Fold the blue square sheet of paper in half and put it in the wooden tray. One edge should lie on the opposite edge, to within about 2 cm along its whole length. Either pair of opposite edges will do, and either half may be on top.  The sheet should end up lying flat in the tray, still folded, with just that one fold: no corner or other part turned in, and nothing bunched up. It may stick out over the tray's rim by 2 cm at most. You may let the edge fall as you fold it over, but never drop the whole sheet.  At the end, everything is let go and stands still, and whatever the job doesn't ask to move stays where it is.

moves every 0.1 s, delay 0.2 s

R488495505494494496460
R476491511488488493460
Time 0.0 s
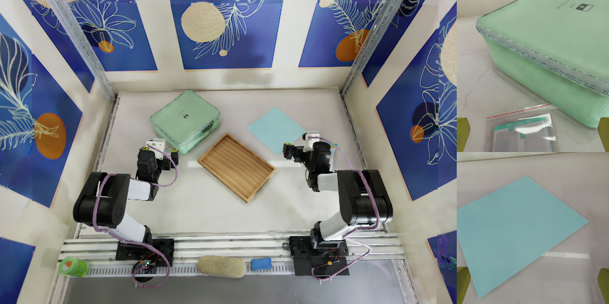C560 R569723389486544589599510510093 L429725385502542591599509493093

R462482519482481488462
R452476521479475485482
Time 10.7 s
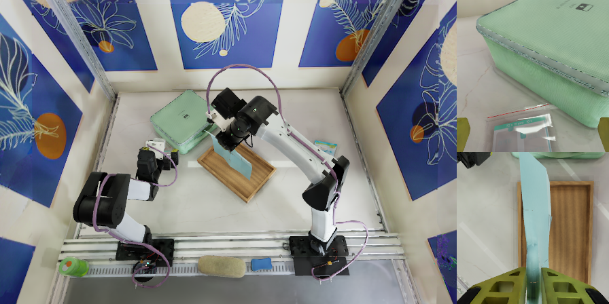C560 R495679363471592527567499574008 L429725385502542591599509493093

R499503500
R499503500
R499502500
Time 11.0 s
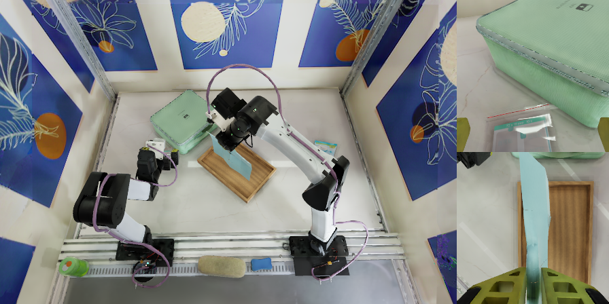C560 R495680363471592527567499574008 L429725385502542591599509493093

R499502500
R499502500
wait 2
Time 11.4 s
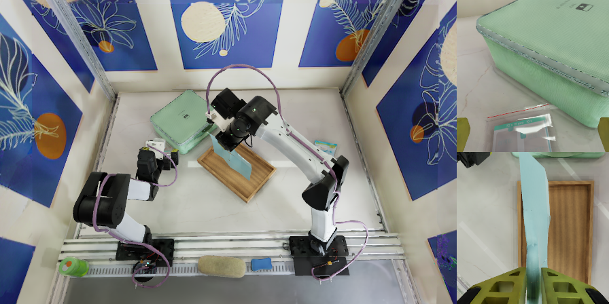C560 R495680363472592526567499574008 L429725385502542591599509493093

hold
hold
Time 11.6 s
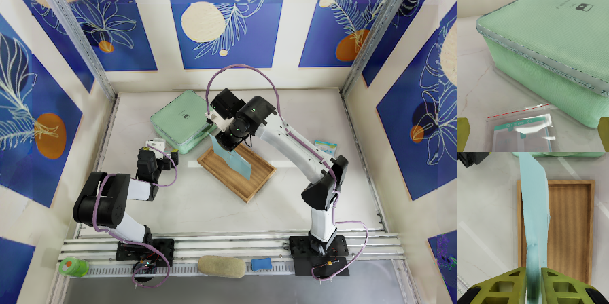C560 R495680363472592526567499574008 L429725385502542591599509493093

hold
R502512501
R503524502
R507536506
R509530510503500503493
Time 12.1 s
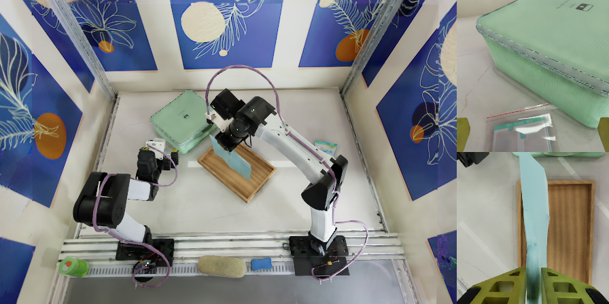C560 R495686363474594524567499574008 L429725385502542591599509493093

R512516519506500507493
R515508525507500509493
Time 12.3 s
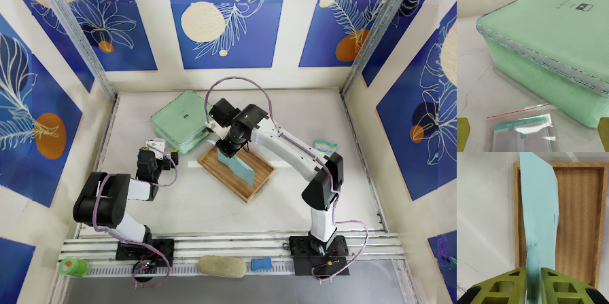C560 R497697362479596520566499575008 L429725385502542591599509493093

R513509525507499508493
R512516521506498507493
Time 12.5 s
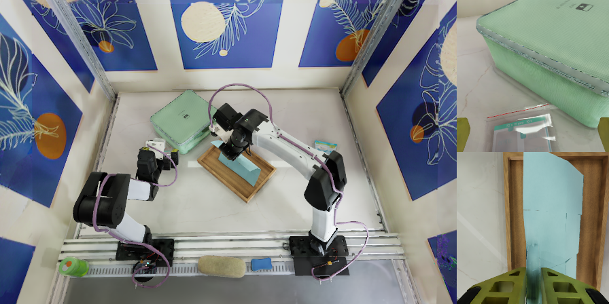C560 R500701366478595522567499574008 L429725385502542591599509493093

R503523510505497506493
R497526502505497506493
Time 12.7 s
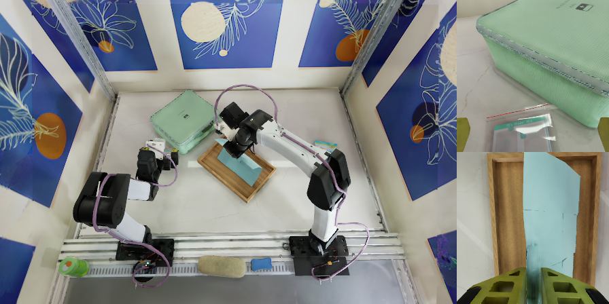C560 R503706369477595523568499573008 L429725385502542591599509493093

R493514500505498507493
R489513498506499507493
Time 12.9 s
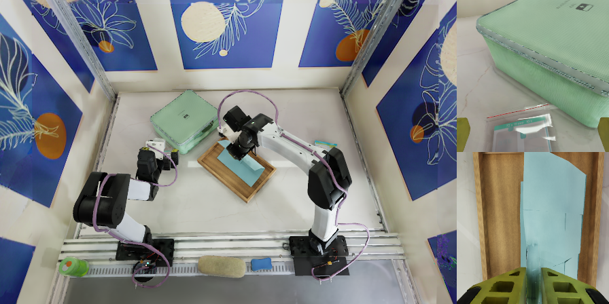C560 R504712370478595522568499574008 L429725385502542591599509493093

R485515495506499507493
R486513493505499506493
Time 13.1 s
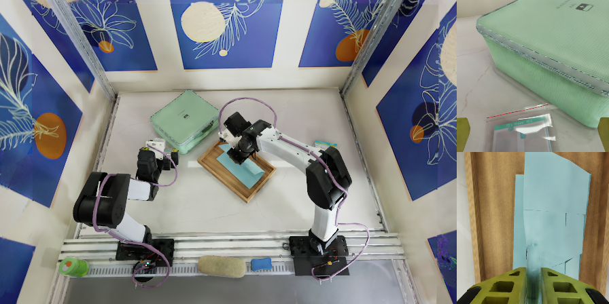C560 R504717369478595522567499574008 L429725385502542591599509493093

R485516491504500506493
R486517495504501506493
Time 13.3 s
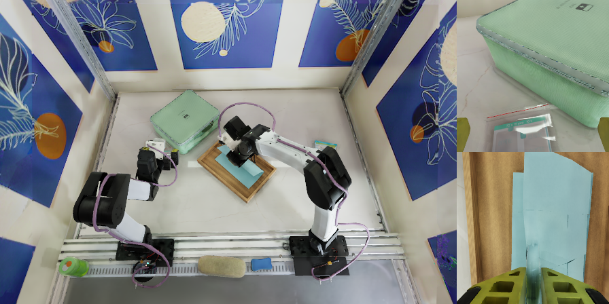C560 R503722368476594523566499575008 L429725385502542591599509493093

R490515496503502505493
R492516496502502504493
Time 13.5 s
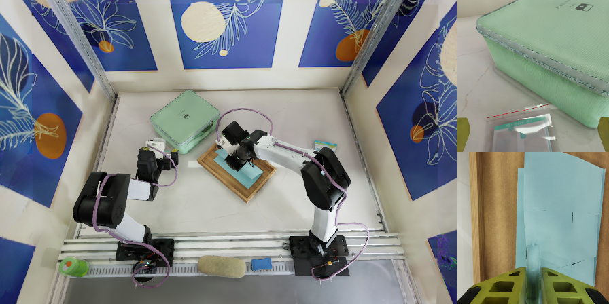C560 R500726366474594524565499576008 L429725385502542591599509493093

R492517498502502503493
R494520497501502502493
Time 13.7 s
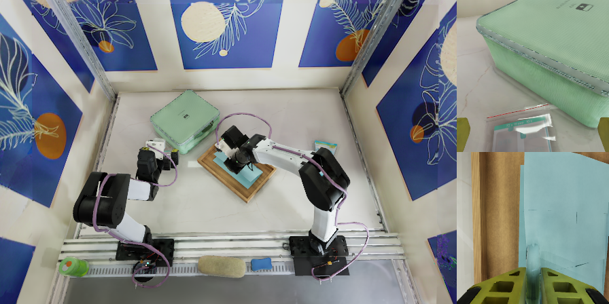C560 R499727366473593525565499576008 L429725385502542591599509493093

R496519496
R498517496
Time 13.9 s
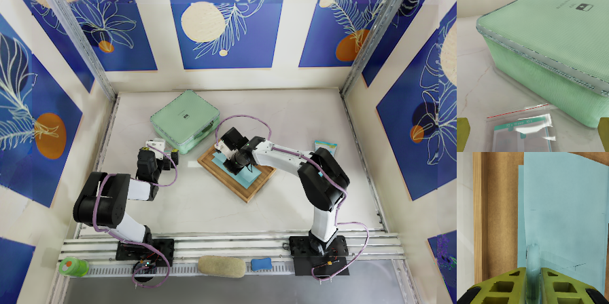C560 R498730365471592525565499576008 L429725385502542591599509493093

R498514497
R498514497
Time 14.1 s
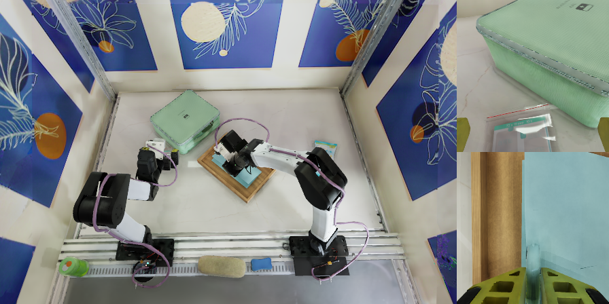C560 R498732365471593525565499576008 L429725385502542591599509493093

R499515496
R500515495
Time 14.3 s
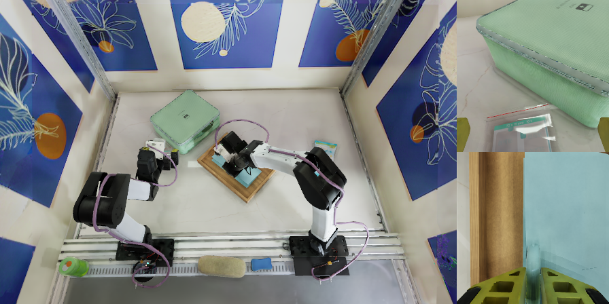C560 R497733365471592525565500576008 L429725385502542591599509493093

R500515495
R500512496
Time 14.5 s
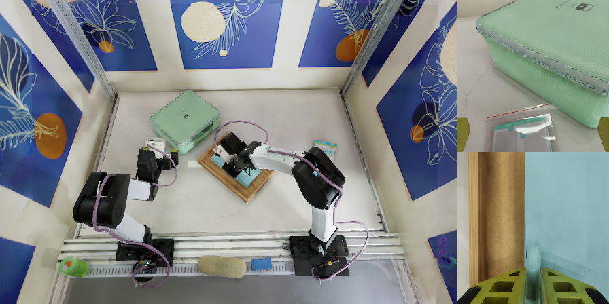C560 R497734365471592525565500576008 L429725385502542591599509493093

R501509497
R502507497
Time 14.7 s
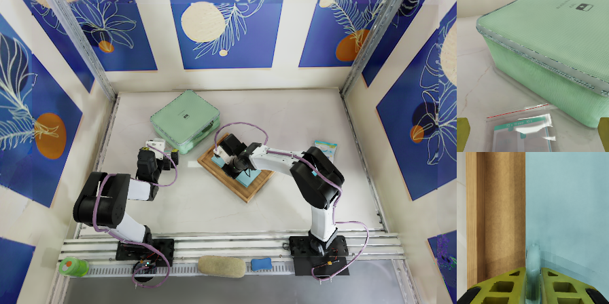C560 R497736364471592525565500576008 L429725385502542591599509493093

R502506497
R503506497
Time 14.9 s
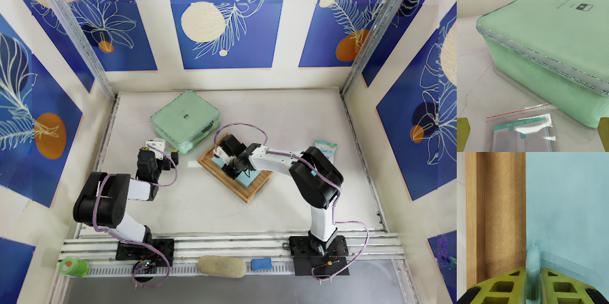C560 R496736365470592526565500576008 L429725385502542591599509493093

R503506496
R503505497
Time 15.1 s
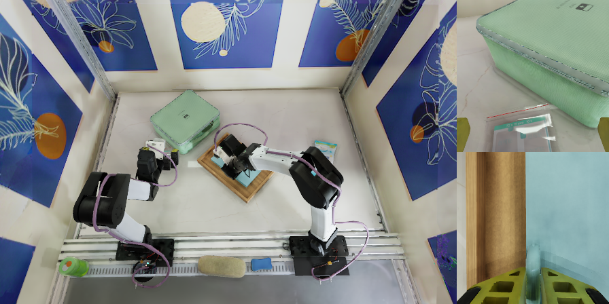C560 R497736365470592526565500576008 L429725385502542591599509493093

R502503499
hold
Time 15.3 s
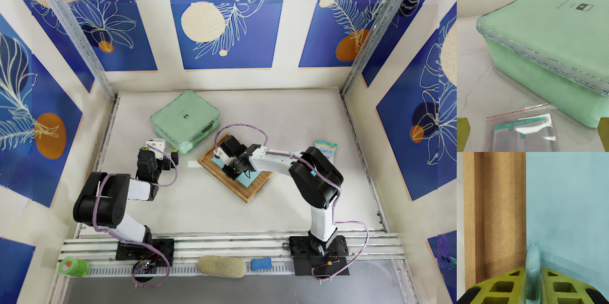C560 R497738363471592525566500575008 L429725385502542591599509493093

hold
hold
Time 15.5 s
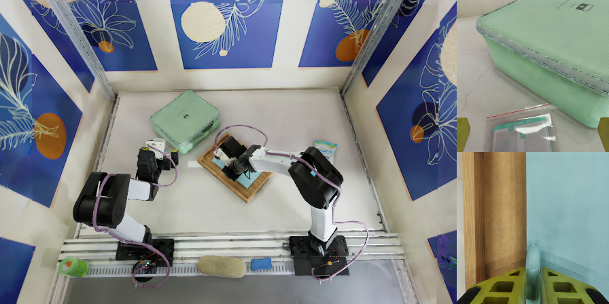C560 R497738363471592525566501575008 L429725385502542591599509493093

hold
hold
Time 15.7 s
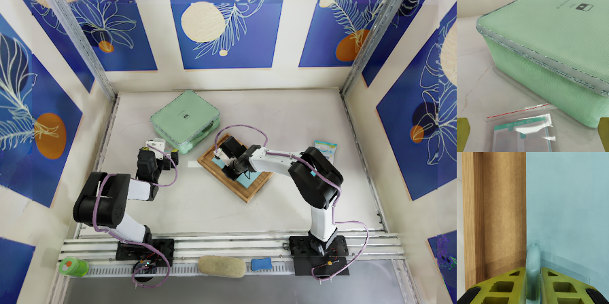C560 R497738364471592525566500575008 L429725385502542591599509493093

hold
hold
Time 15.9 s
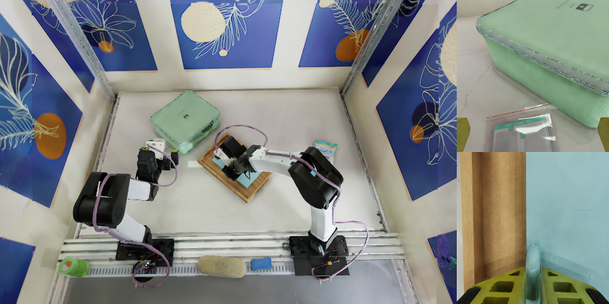C560 R497738364471592526566500575008 L429725385502542591599509493093

hold
R500500499500500500523
R500500499500500500523
